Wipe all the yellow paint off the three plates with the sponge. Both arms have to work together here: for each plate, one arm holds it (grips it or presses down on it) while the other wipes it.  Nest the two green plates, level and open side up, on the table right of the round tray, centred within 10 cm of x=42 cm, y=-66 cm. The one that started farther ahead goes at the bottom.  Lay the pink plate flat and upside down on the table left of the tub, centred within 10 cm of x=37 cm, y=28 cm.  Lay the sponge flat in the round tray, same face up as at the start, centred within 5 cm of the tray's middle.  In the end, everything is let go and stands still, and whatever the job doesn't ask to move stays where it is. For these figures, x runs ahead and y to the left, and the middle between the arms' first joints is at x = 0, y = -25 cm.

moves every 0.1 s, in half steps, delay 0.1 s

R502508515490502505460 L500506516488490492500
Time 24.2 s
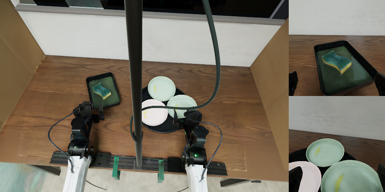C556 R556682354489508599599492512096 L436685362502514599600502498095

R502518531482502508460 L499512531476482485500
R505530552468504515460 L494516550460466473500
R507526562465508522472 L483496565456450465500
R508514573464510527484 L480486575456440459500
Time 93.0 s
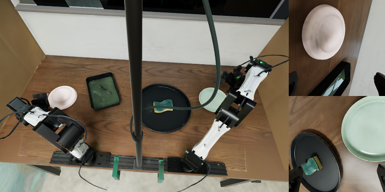C556 R612680388466586537580547462095 L376691366490561579490421560094

hold
hold
hold
hold
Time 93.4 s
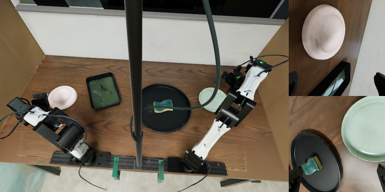C556 R612680388466586537580547462095 L376691366490561579490421560094

done
